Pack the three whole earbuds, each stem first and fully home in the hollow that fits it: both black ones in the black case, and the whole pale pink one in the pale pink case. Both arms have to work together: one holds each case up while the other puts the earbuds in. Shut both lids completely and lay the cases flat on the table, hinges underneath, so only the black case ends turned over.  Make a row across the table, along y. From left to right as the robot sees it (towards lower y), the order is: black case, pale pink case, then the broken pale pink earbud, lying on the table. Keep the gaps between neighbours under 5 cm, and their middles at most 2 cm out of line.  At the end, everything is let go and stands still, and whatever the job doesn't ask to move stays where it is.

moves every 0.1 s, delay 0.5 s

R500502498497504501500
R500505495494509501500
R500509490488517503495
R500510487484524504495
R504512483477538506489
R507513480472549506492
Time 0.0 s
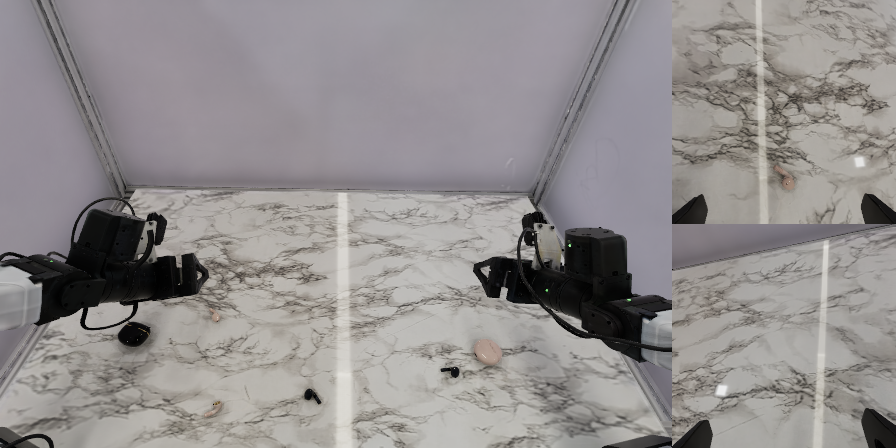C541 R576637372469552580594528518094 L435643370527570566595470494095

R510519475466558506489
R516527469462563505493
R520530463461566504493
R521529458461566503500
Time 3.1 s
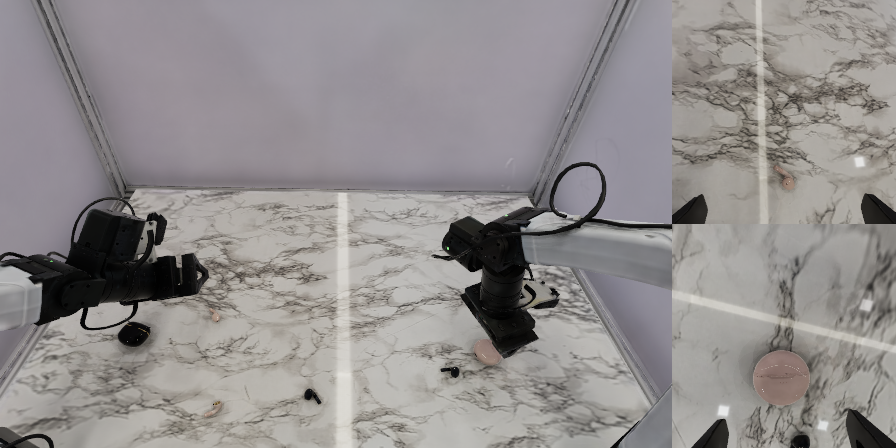C541 R574659350521598503527497404074 L435643370527570566595470494095

R499519503
R499514502
R499509502
R500507500
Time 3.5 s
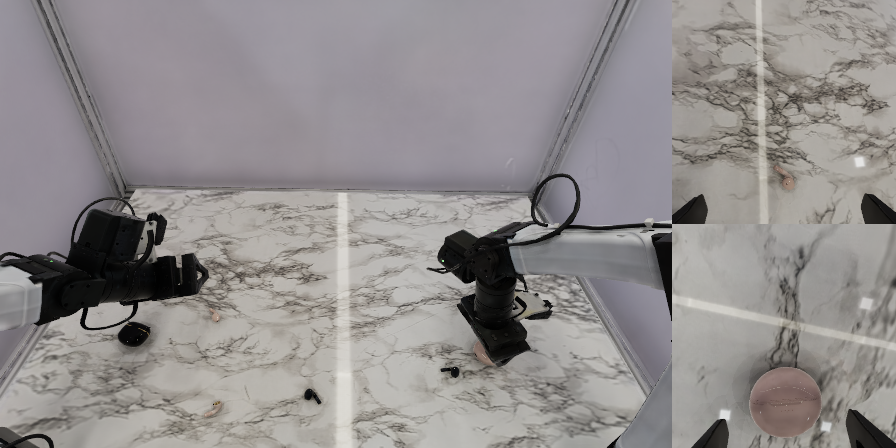C541 R574667350522598502525497403074 L435643370527570566595470494095

R501507498
R502506497
R502506497500500500492
R502506497500500500492
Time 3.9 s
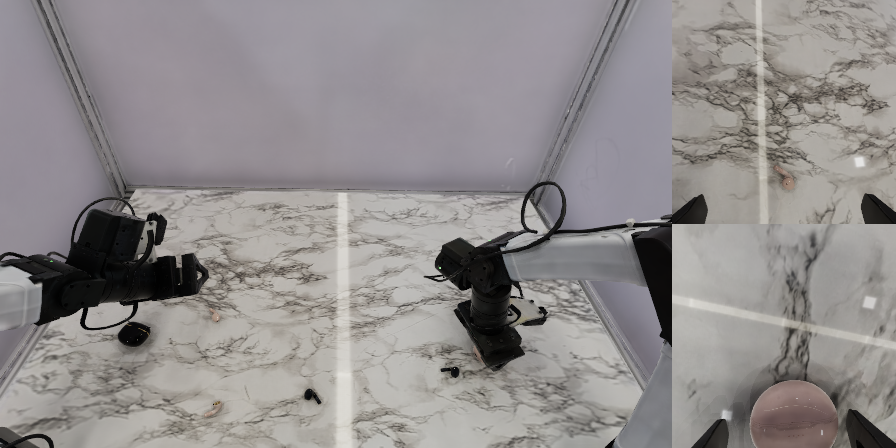C541 R574670351521598503524498403074 L435643370527570566595470494095

R502505498500500500484
R500502500500500500484
R500501500500500500484
R501501499499500500484
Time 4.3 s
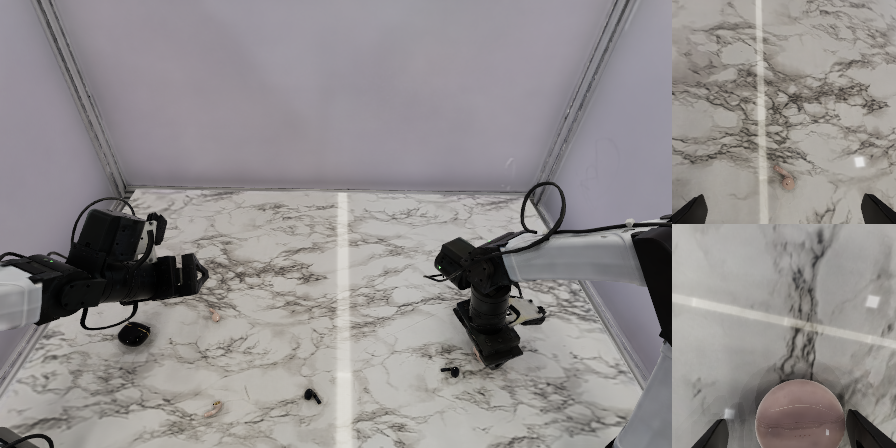C541 R574671352521598504524499403071 L435643370527570566595470494095

R501501499499500500484
R501501499499500500484
R501501499499500500492
R501501499499500500492
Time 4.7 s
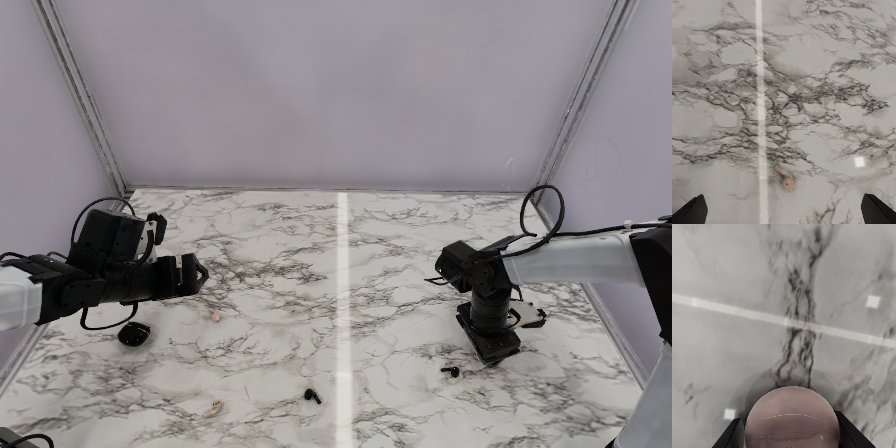C541 R574672351521598504524499403050 L435643370527570566595470494095

R501501499499500500492
hold
hold
hold
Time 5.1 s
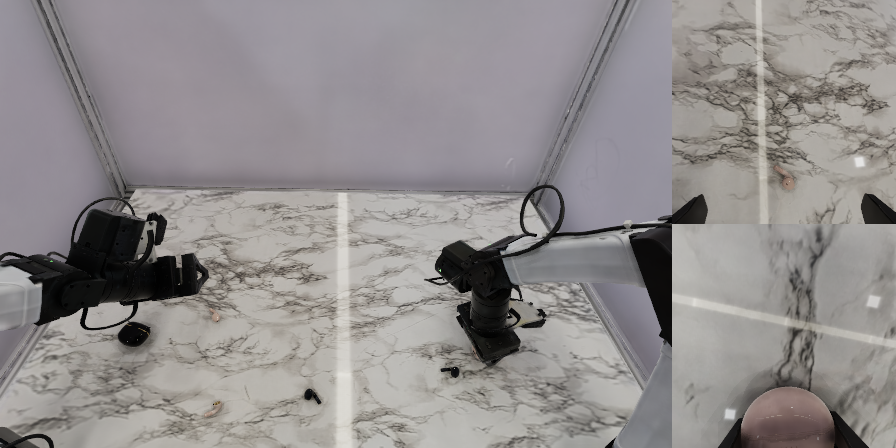C541 R574672351521598504524499403049 L435643370527570566595470494095

R500498499 L503498497495502501490
R500494499 L507495494491505502490
R498486499 L514490489482510504474
R496477499 L520482486476514505480
R485467500504495500490 L528478475465521509466
R472460504511490501490 L533480461454527512478
R453458505521480501490 L535490450451528512479
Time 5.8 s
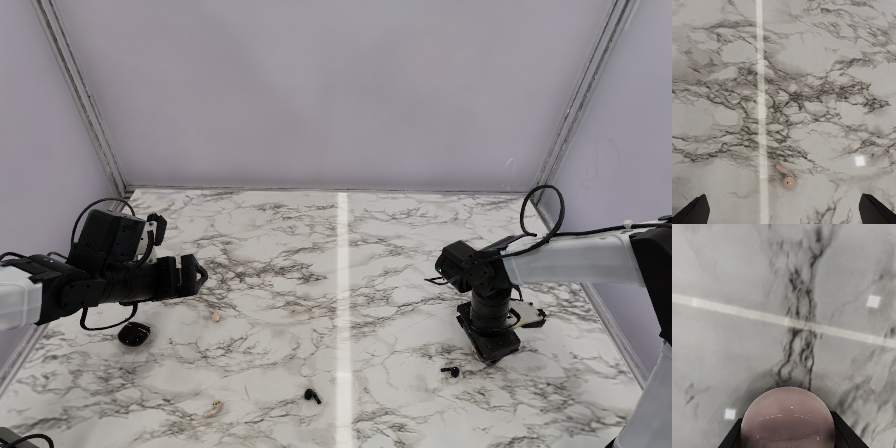C541 R574672351521598504524499403049 L435644369526573563595471495086

R438457506529472501490 L532499441452526512492
R427458510537466502490 L520509439462519510495
R422460515543463503490 L514509446473514507500
R420460517546461503490 L508506460484509504500
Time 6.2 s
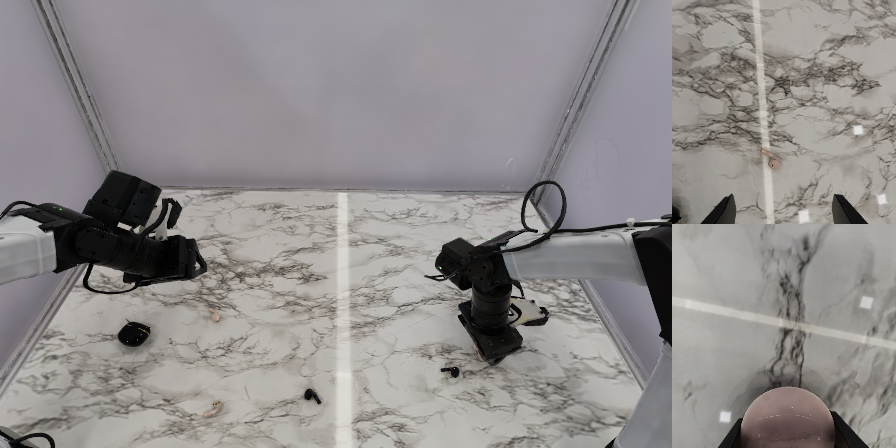C541 R573668350522598503526497403049 L443635370529586541596473490046

R417458519548459503490 L507503473491506501500
R413452521550458505490 L506502484495504500500
R409446521551457506490 L504501488496503500500
R406443519552457507490 L502501489496502500500
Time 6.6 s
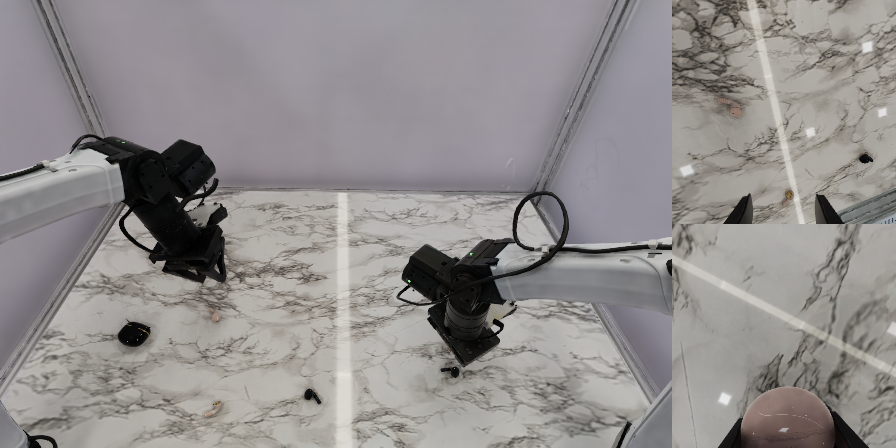C541 R553660348515594532556519419049 L453637359524597501595477480039

R403441517552456509490 L502501490496502500500
R401448513552456509490 L502501490496502500500
R400454509552455509490 L502501490496502500500
R395459504553451510490 L501501491496502500500
